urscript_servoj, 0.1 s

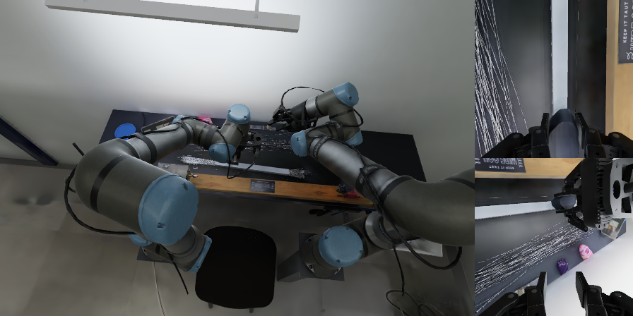R joints -64 -86 -128 -30 120 224, 440 -93 209, 11 63 -77, 14 76 64, 39. L joints -109 -91 -128 -50 91 74, 348 50 74, 0 0 -100, -100 5 0, 36. Camera -176 13 1028, 48 3 -87, 9 -100 2
servoj([-1.1207, -1.5007, -2.2272, -0.5223, 2.0909, 3.9023]) # right
rq_move(141) # right
servoj([-1.9003, -1.5958, -2.2401, -0.8722, 1.5967, 1.2842]) # left
rq_move(151) # left

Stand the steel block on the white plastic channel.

rq_move(142) # right
servoj([-1.8997, -1.6273, -2.2578, -0.8233, 1.5964, 1.2849]) # left
rq_move(255) # left
